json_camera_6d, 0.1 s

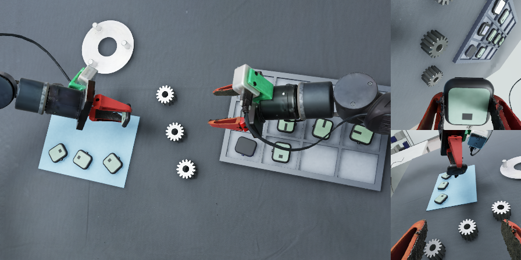R 45 -39 701, -90 3 43, 18 -88 44, 58. L -147 -31 780, 91 17 39, 42 -49 -76, 36. Camera 852, -21 -15 -97
{"right": {"position": [0.045, -0.039, 0.701], "rotation": [-0.392, -0.476, -0.788, 0.182, -0.879, 0.440], "gripper": 0.058}, "left": {"position": [-0.147, -0.031, 0.780], "rotation": [-0.056, -0.855, 0.516, 0.421, -0.488, -0.764], "gripper": 0.036}}

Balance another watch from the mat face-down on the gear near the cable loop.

{"right": {"position": [0.019, -0.040, 0.689], "rotation": [-0.224, -0.313, -0.923, 0.073, -0.950, 0.305], "gripper": 0.059}, "left": {"position": [-0.115, -0.034, 0.752], "rotation": [0.041, -0.914, 0.405, 0.179, -0.391, -0.903], "gripper": 0.024}}
